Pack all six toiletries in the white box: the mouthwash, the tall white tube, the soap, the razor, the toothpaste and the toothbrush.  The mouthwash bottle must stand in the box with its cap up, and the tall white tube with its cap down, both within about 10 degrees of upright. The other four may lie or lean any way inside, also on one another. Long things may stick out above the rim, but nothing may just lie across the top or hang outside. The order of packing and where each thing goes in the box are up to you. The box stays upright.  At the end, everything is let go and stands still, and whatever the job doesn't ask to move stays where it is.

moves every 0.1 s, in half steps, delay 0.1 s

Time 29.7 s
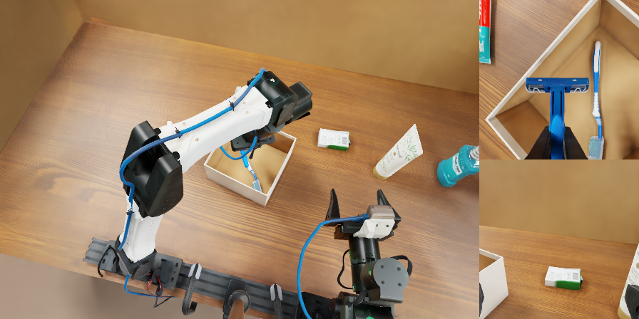C566 R567660302506502600600495494097 L503672338467591526593526527010

L509488504508498500500
L507488504508500500500
L509488504508500500500
L509488504508500500500
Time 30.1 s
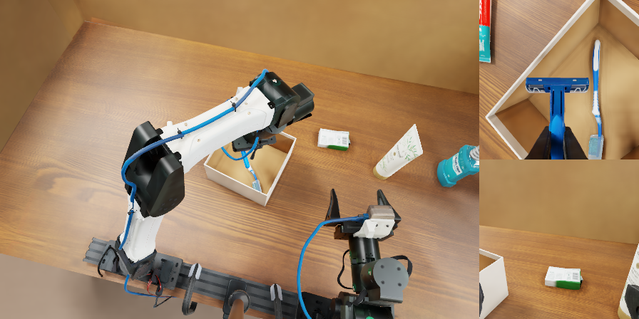C566 R567660302506502600600495494097 L503672338467591527593526527010

L507490502506498500500
L502494501
hold
hold
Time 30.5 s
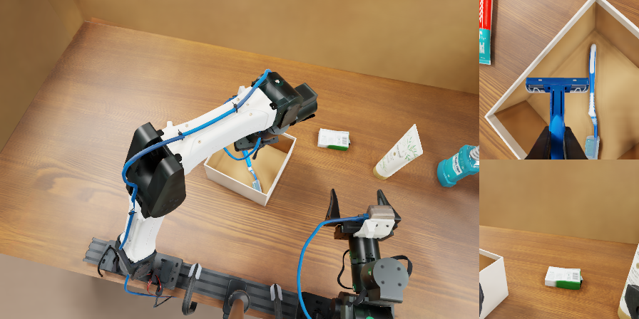C566 R567660302506502600600495494097 L504670339467590529593525528010

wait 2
L498516499
L496530499
L491546496498498501500
L488552493
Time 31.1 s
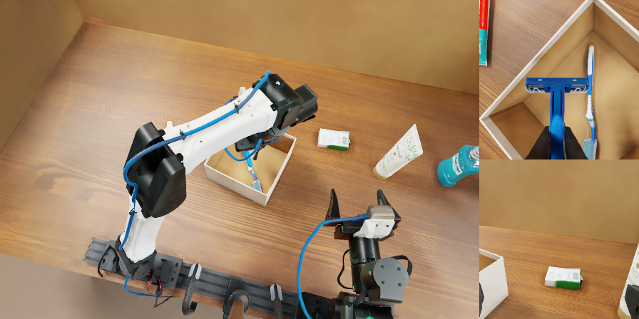C566 R567660302506502600600495494097 L505674339467590530593524529010

L488552493
L488552493
L488558493
L486564494
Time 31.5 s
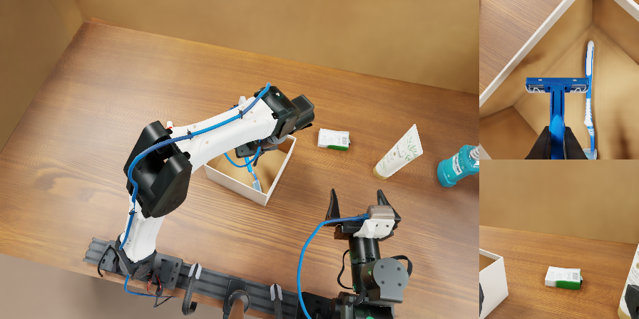C566 R567660302506502600600495494097 L505682339468590530593524529010

L485570492
L485572492495500505500
L483556490495500505500
L483550492495500505500
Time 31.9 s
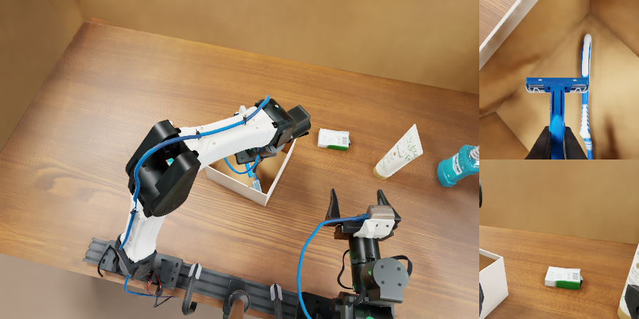C566 R567660302506502600600495494097 L505691339468590530593524529010

L488544495
L489544497
L486542496495500505500
L484532494495500504500
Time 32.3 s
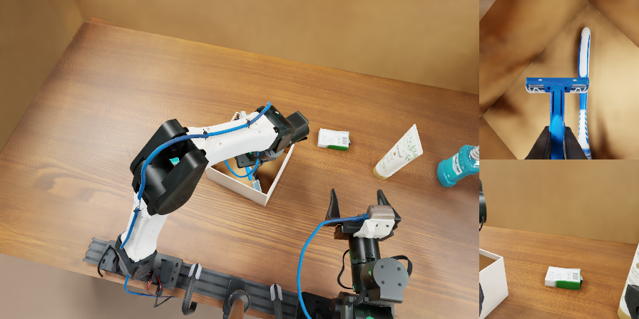C566 R567660302506502600600495494097 L505696339468590530593523529010

L486528496
L486528494
L488532493495500504500
L485534492495500505500
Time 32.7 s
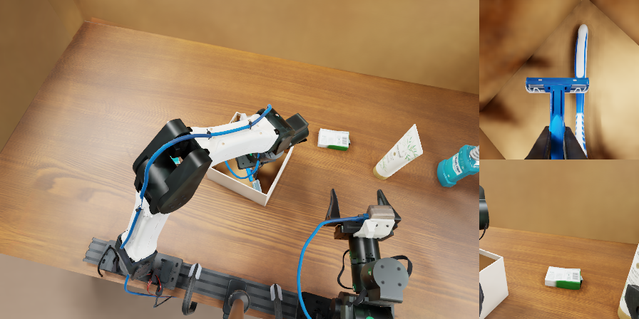C566 R567660302506502600600495494097 L506698339468590530593523529010

L486534494495500505500
L486526494
L486520494
L486514494
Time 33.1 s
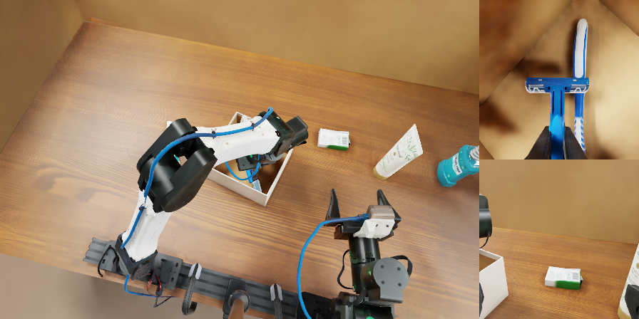C566 R567660302506502600600495494097 L506701339467590530593524529010

L486514494
L486514494
L488510495
L493506498
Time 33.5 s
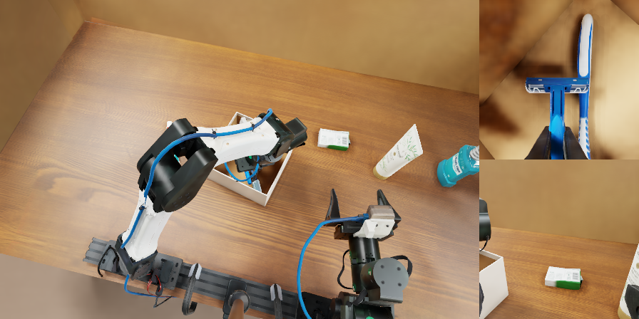C566 R567660302506502600600495494097 L505702339466590529592525529010

L496504499
hold
hold
hold
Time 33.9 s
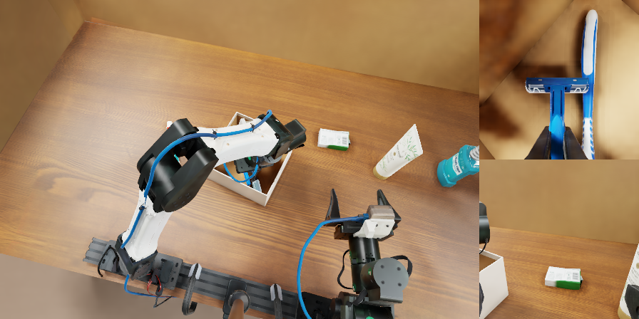C566 R567660302506502600600495494097 L504703338466590529592526529010

hold
L498500501499500498514
L500500500499500498513
L500498500500500500507
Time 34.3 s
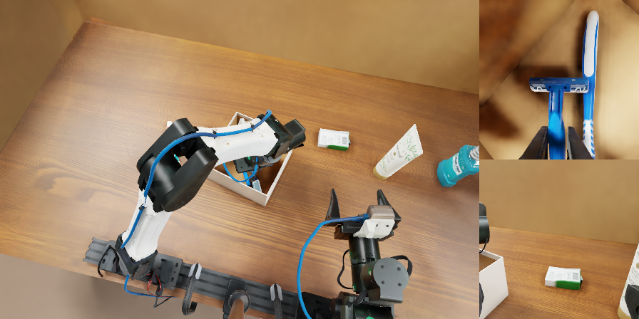C566 R567660302506502600600495494097 L504703339466590528592526529022

L502496499
L502496499
L502496501
L507480504
L511464511
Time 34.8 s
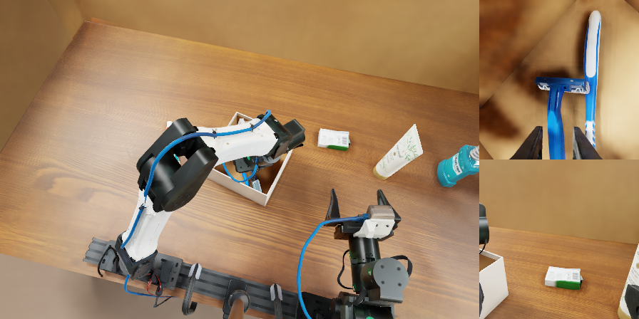C566 R567660302506502600600495494097 L504703338466590528592526529022

L516438514
L519424515503500495500
L516414512504500493500
L513406511506500490500
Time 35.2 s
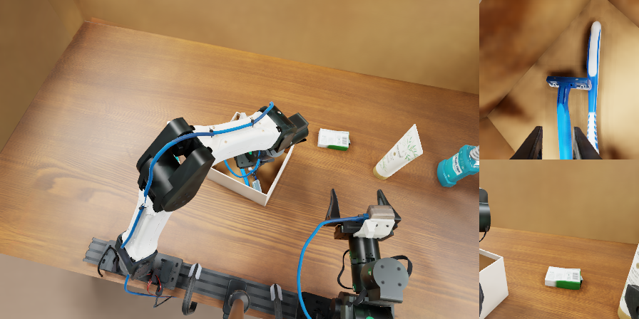C566 R567660302506502600600495494097 L504695339463589526591529528022

L507392502507502488500
L503378497510504483500
L483390499513506480500
L466408503513506480500
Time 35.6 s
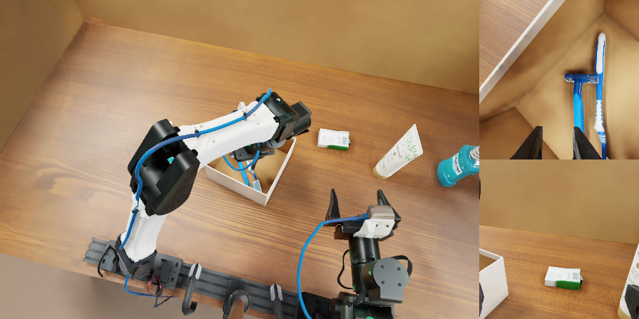C566 R567660302506502600600495494097 L503681338467590529593526528022

L437438505510506485500
L422464510507508488500
L413476510506510490500
L443480504504510493500
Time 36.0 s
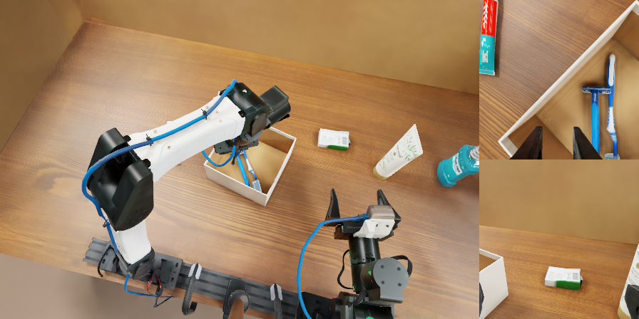C566 R567660302506502600600495494097 L490674340474590534594517528022

L445486503504512493500
L440498507504512493500
L419500508504512491500
L441494504502512493500
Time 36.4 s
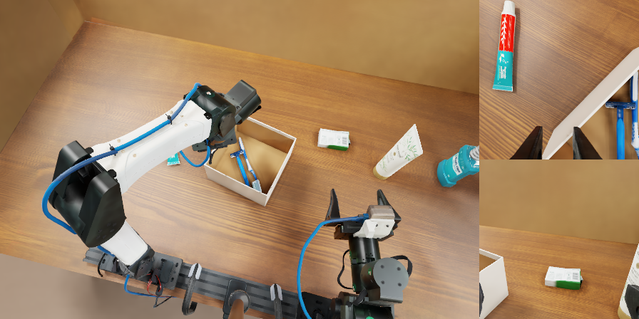C566 R567660302506502600600495494097 L479674343478590538596512527022

L447502503502514493500
L445514505504516491500
L431522505504514491500
L454510498502514493500
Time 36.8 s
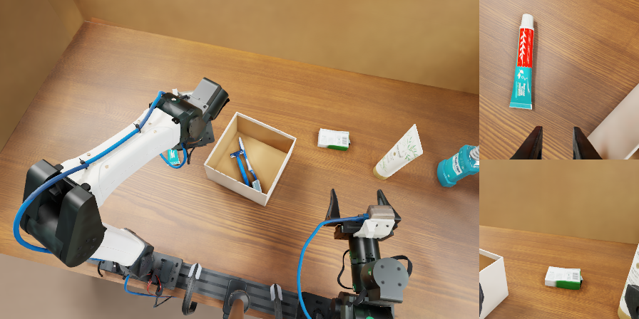C566 R567660302506502600600495494097 L467677345483589541597507525022

L464510498501514496500
L471512500502514493500
L465512502502512493500
L473508499502512493500
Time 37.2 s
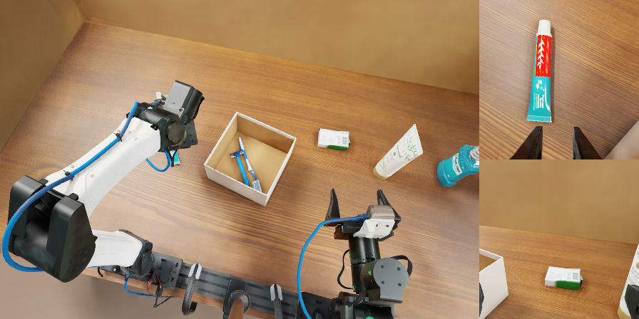C566 R567660302506502600600495494097 L460680346485589543597505522022

L485502500503510495500
L491502498503510495500
L492500500502508493500
L490500501502506493500
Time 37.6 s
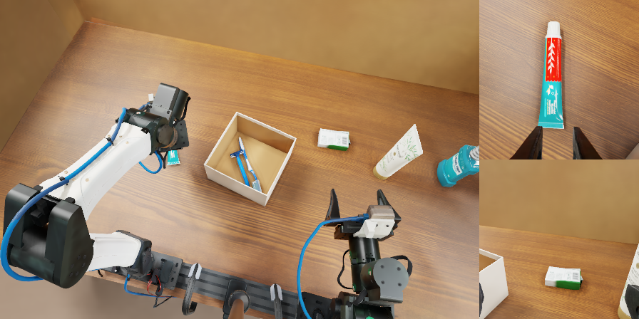C566 R567660302506502600600495494097 L456682346487589543598505519022

L492498502504506493500
L494498502505506495500
L494498500505506495500
L496498499505506495500
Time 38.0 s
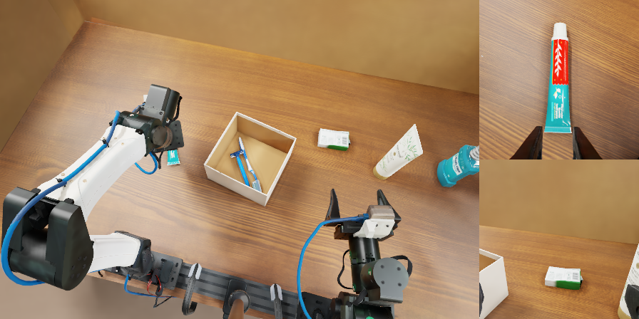C566 R567660302506502600600495494097 L454683347489589544598503519022

L500494500503506495500
L504492499503506495500
L506492500503504495500
L506490500503502495500
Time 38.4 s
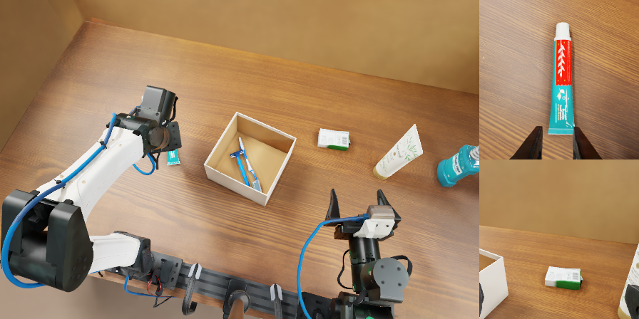C566 R567660302506502600600495494097 L453684346490589544598503517022

L506490500503502495500
L506490500503502495500
L506492500
L504494501
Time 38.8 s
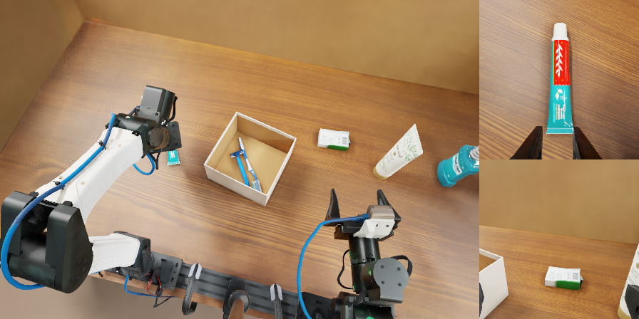C566 R567660302506502600600495494097 L453683346491589545599501516022

hold
hold
hold
hold
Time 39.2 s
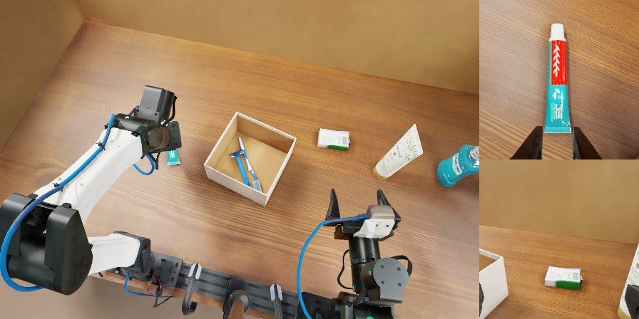C566 R567660302506502600600495494097 L454683346492589545599501516022

L496514516502500499535
L494528531502500499535
L489554541498500501516
L488582539490500503500
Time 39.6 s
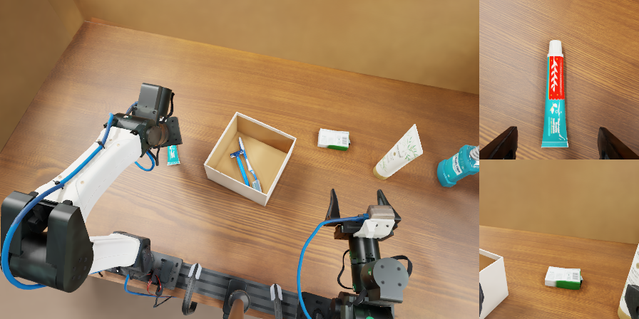C566 R567660302506502600600495494097 L453683353493586550598498517056

L489572522488502503500
L492570515488502503500
L493566519492502502500
L493568519492502502500
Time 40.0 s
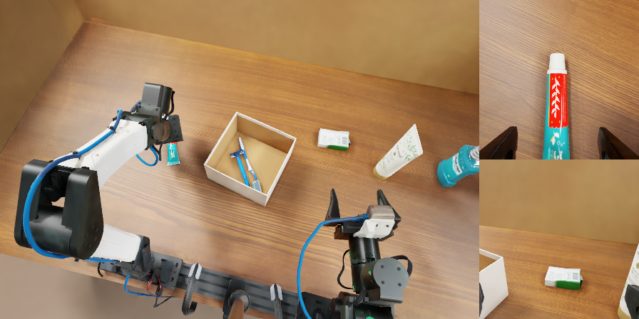C566 R567660302506502600600495494097 L452692359492587549598499517056

L494568508490502503500
L497558503492502502500
L496552501492500502500
L496548499490500503500
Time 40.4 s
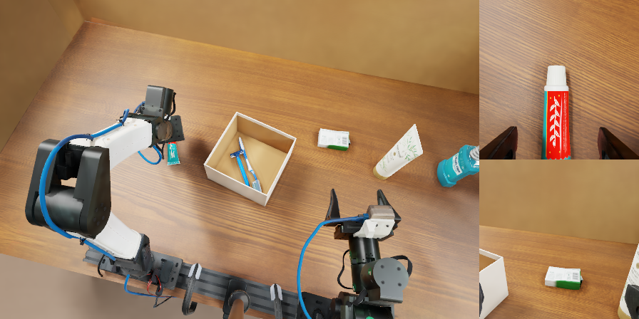C566 R567660302506502600600495494097 L451699362492587549599499517056

L497540497492500500500
L498536499492500502500
L498534501494500502500
L498536501494500502500
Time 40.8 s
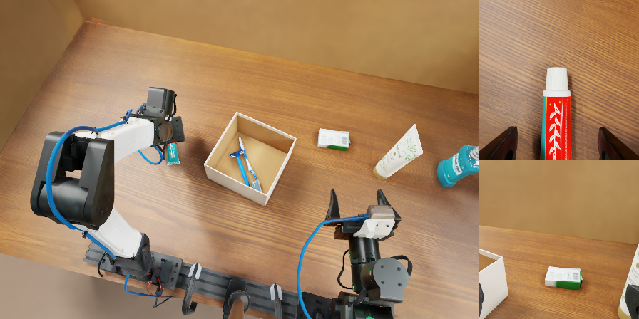C566 R567660302506502600600495494097 L451702363492588548599500517056

L497536503494500502500
L498530499494500502500
L496526495492500502500
L499520496
